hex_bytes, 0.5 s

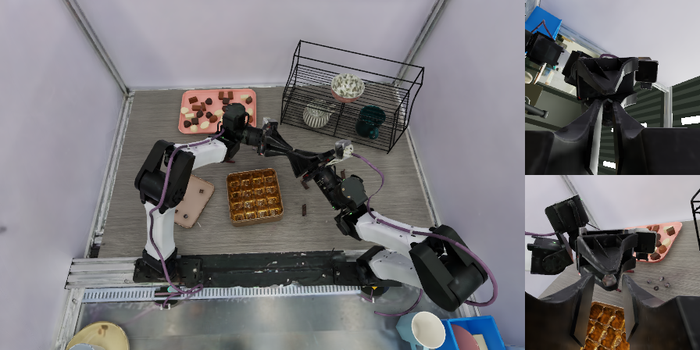R 87 704 426, -53 -19 83, 68 49 55, 30. L 69 718 447, 97 5 -24, 17 -83 53, 12. Camera 939, -1 89 45, 100 1 0

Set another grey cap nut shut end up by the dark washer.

8058148017F18027F7FFF7FB8017FE800800800A79
